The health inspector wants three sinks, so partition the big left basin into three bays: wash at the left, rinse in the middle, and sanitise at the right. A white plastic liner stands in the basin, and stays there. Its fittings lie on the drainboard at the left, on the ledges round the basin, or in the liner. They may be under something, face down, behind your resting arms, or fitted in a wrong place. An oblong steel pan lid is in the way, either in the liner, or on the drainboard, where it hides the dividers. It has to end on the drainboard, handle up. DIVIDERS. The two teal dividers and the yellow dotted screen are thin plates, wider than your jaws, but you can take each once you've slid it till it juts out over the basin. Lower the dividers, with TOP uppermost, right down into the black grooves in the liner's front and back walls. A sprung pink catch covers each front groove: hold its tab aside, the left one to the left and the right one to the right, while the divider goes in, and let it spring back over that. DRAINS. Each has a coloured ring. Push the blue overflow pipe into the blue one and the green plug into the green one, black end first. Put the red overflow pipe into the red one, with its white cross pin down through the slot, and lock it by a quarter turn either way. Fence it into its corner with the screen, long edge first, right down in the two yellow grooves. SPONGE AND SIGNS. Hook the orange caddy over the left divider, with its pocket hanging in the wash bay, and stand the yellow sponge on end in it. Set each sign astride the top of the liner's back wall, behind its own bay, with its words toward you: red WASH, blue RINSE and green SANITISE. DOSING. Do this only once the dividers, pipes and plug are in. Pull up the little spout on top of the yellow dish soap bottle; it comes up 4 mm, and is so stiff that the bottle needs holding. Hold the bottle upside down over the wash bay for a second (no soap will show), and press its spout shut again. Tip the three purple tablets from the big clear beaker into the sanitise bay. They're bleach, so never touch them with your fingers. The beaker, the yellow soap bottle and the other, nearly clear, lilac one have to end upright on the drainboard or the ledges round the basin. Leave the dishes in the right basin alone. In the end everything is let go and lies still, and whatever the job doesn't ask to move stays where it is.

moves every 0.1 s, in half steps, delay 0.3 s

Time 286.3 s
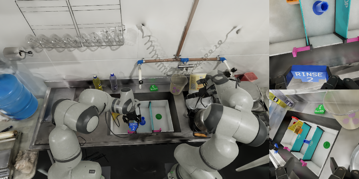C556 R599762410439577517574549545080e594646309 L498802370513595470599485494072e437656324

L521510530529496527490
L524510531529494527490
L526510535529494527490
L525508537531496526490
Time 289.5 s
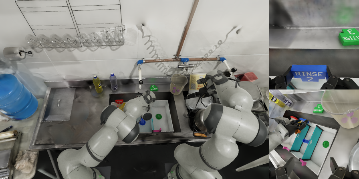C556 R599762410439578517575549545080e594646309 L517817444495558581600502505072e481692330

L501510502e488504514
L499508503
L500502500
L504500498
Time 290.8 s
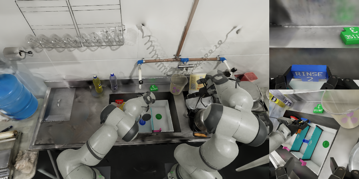C556 R599762410439578517575549545080e594646309 L517820445496557582600501505072e480695332

L501516502e485506517
L499516503
L500510500
L506502499
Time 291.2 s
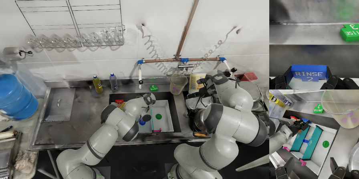C556 R599762410439578517575549545080e594646309 L517823445496556582600501505072e480697333

L504498500
hold
hold
hold
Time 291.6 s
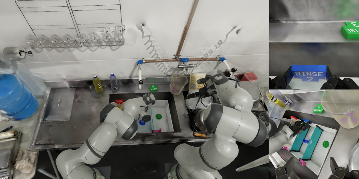C556 R599762410439578517575549545080e594646309 L517824445496557582600501504072e478698335

L500508500
L500514500
L500518500
L503516501
L503508501
L503510501e487504514
L503512501e484506518
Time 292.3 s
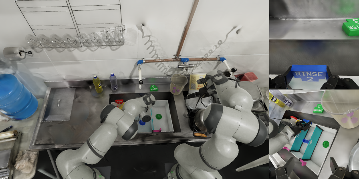C556 R599762410439578517575549545080e594646309 L517827445496557582600501505072e478700336

L501512502
L499508498
L499508498
L499508498
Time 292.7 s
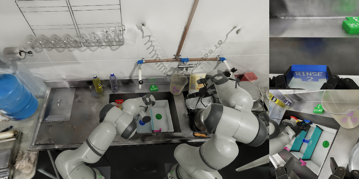C556 R599762410439578517575549545080e594646309 L517828446496556583600500505072e477700337

L499508498
L499508498
L499508498
L499508498
L499508498
L499508498
L499508498
L499508498
L499508498
L499508498
L499506498500500500514
L499502498500500500514
L499502498500500500514
L500500500500500500509
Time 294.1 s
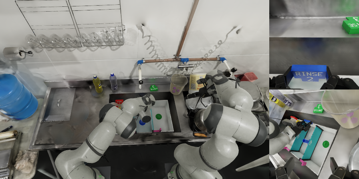C556 R599762410439578517575549545080e594646309 L517828446496556582600500505072e477700337

L501496502
L501496502
L501496502
L501496502
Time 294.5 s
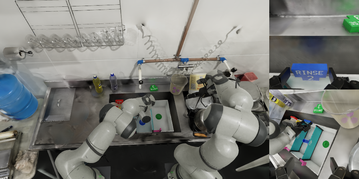C556 R599762410439578517575549545080e594646309 L517828445496557582600501505086e477701337

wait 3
L503480471
L504460444
L531440461500498500500
L554438499500494500500
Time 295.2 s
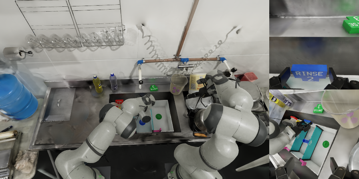C556 R599762410439578517575549545080e594646309 L517828445496557582600501505086e477699337

L558458530496492500500e489504511
L549472534494494501500e488514518
L541478530496494502500
L547474528496496502500
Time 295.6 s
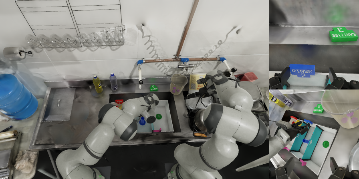C556 R599762410439578517575549545080e594646309 L525816440495557582600500506086e478691332

L551472524496496502500
L544474527496494500500
L523490518
L520494511
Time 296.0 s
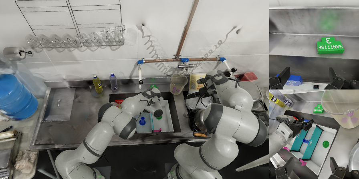C556 R599762410439578517575549545080e594646309 L535809447492559580600501510086e477694335

L522490510498498501500
L523484514
L518492512498496501500
L512498508
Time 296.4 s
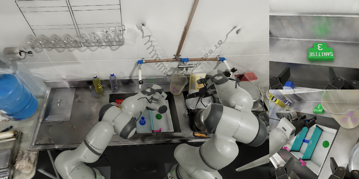C556 R599762410439578517575549545080e594646309 L542805451490560579599500512086e477698336

L514494507
L511494506
L509496507
L511498506497498499500
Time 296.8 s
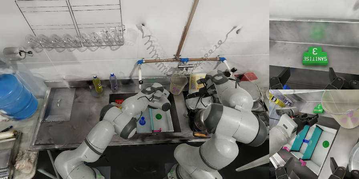C556 R599762410439578517575549545080e594646309 L545803453489561579599501513086e477700337

L509496505
L503498503
hold
L501504497
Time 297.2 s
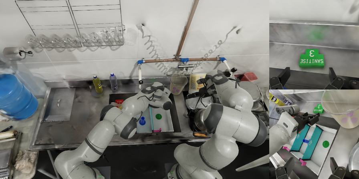C556 R599762410439578517575549545080e594646309 L547801454489561578599500514086e477702337

hold
hold
hold
hold
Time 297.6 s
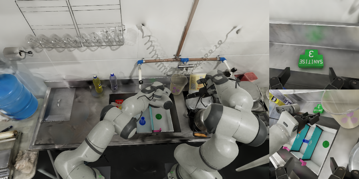C556 R599762410439578517575549545080e594646309 L547802454489562578599500514086e477702337

L498514516
L496522528
L496528532
L501514517
L503504512
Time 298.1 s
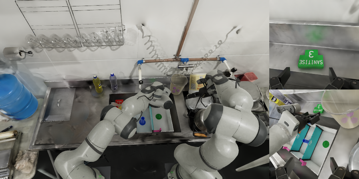C556 R599762410439578517575549545080e594646309 L547803456488562578599501514086e477704338

L500506511
L497512514
L499514513
L503508512
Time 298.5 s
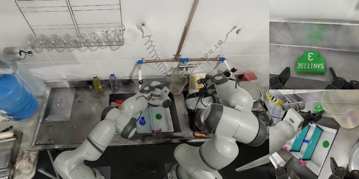C556 R599762410439578517575549545080e594646309 L546806460489562578599501514086e477710340

L502508510
L500508511
L501506508
hold
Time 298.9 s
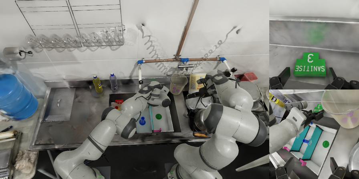C556 R599762410439578517575549545080e594646309 L545809463488562578599501514086e476715341

hold
hold
hold
hold
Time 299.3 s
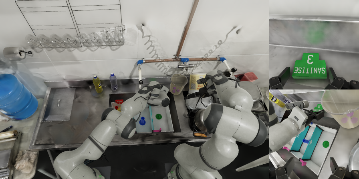C556 R599762410439578517575549545080e594646309 L545810464488562578599501514086e476717341

L501498497500500500460
L499498498500500500460
L499500498500500500460
L498502501500500500460
L498502501500500500460
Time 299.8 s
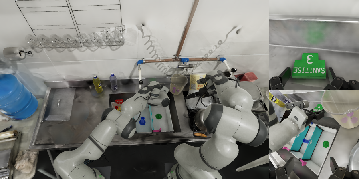C556 R599762410439578517575549545080e594646309 L546810464489562578599500514079e476717341

L500502500500500500460
L500502500500500500460
hold
L504482490
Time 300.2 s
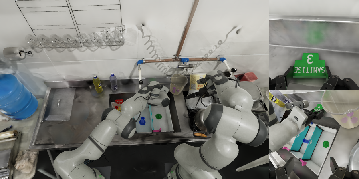C556 R599762410439578517575549545080e594646309 L546810464489562578599501514072e476716341

L509464481
L519466457496510510490
L521482441491520519490
L522502430487522521490
L521496437489520520490
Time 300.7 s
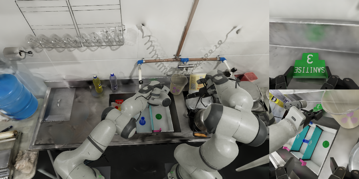C556 R599762410439578517575549545080e594646309 L547806461489562578599502512072e477712340

L524494440489520520490
L523498436487520521490
L512496462489544546490
L501492491491568571490
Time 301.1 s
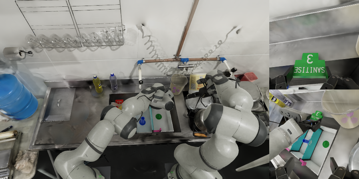C556 R599762410439578517575549545080e594646309 L553805446492568573598519493072e478702337

L498496505492570573490
L501498502495542544490
L503496501495544545490
L503494501493568570490
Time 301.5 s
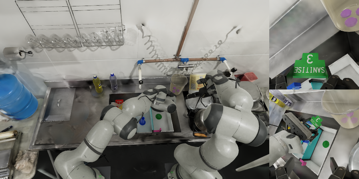C556 R599762410439578517575549545080e594646309 L554805441492569572575551458072e478699336

L502496499492574577490
L501494502493572575490
L500496500495542545490
L500496500494544546490
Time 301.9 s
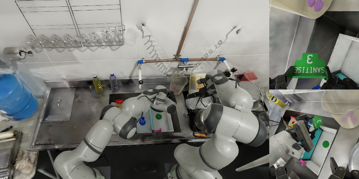C556 R599762410439578517575549545080e594646309 L554806441492569572523571433072e477699336

L503494501492566569490
L502496499490572574490
L501496502495544545490
L500496500494546546490
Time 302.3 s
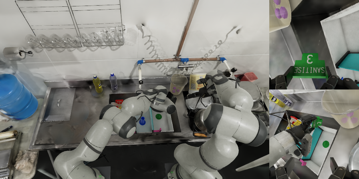C556 R599762410439578517575549545080e594646309 L554806441492569572462564434072e477699337

L503494501493564566490
L502494499495542544490e501496497
L505512507491524519490
L514530512487526516490
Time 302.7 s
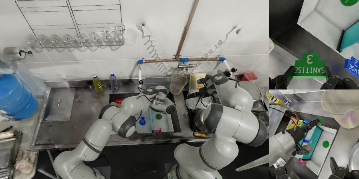C556 R599762410439578517575549545080e594646309 L554806441492569572415533458072e476700337

L514540518485524515490
L514532518487520514490
L513520510489516511490
L511514506493514509490
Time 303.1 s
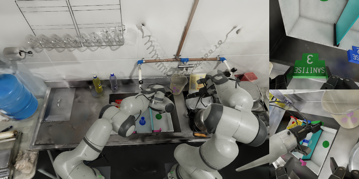C556 R599762410439578517575549545080e594646309 L555812443495574567403512480072e475704339

L507512506494512507490
L508510508493508505490
L508508508494508507490
L507510506496508506490
